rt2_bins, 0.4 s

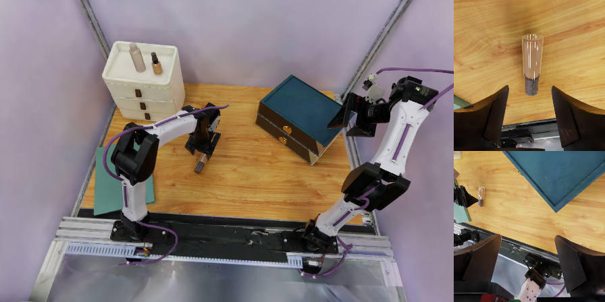R 313 -359 302, 45 45 -77, 6 -88 -48, 85. L 314 115 70, 17 -6 -98, -31 -95 0, 63. Camera -182 6 949, 51 1 -86, 5 -100 3

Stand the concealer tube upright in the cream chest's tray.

0 128 128 128 128 128 128 1 128 126 100 129 129 130 66
